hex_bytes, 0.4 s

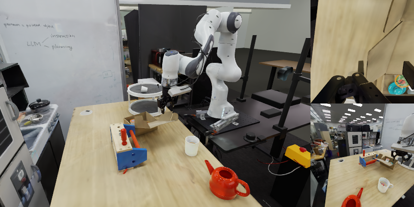R 71 452 943, -4 100 8, -82 1 -56, 60. Camera 610, 0 39 92, 100 0 0

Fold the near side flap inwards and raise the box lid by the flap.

80B8558A780D7BD800655
